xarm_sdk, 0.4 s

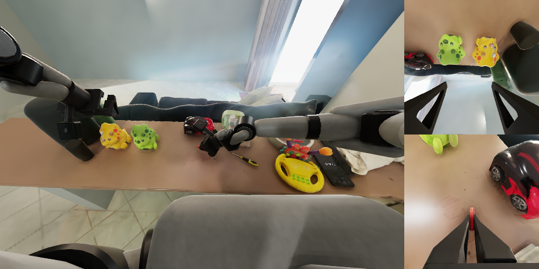R 418 59 34, 31 56 -77, 87 -50 -1, 9. L 408 387 228, 46 2 -89, -3 100 1, 90. Base. Camera 64 61 491, 69 -1 -73, 0 -100 0
right.set_servo_cartesian([417.8, 58.9, 34.3, -179.1, -39.6, 59.5])
right.set_gripper_position(86)
left.set_servo_cartesian([407.7, 386.8, 227.8, 179.7, 27.1, -178.5])
left.set_gripper_position(849)
base.move(0.0, 0.0, 0.0)

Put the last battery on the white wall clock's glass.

right.set_servo_cartesian([400.5, 2.2, 41.9, -178.9, -39.5, 62.2])
right.set_gripper_position(0)
left.set_gripper_position(850)
base.move(-0.1, 0.1, 0.0)
